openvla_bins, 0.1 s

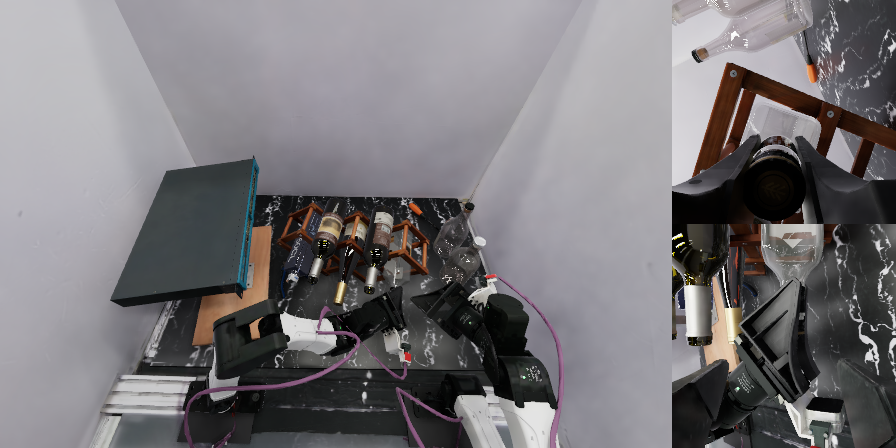R 230 208 676, -36 -31 88, 66 58 47, 84. L 179 205 785, 80 -20 56, -41 50 77, 27. Camera 875, 3 -63 -78

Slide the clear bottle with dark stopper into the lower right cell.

128 128 128 128 128 128 249 126 133 124 127 129 128 38
